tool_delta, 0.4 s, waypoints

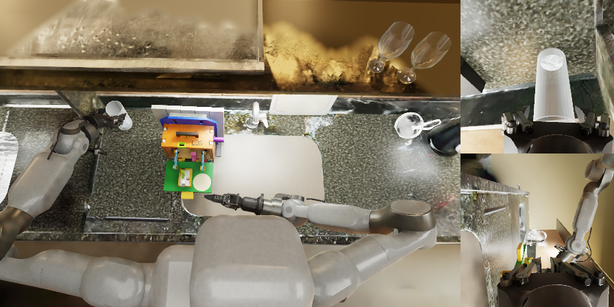R -64 1067 217, -98 0 18, 0 -100 0, 18. L -426 1095 555, 20 70 69, -96 0 28, 77. Camera 1217, 1 94 33, 100 -1 0

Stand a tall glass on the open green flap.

R500500500500500500501 L529501538500501500499
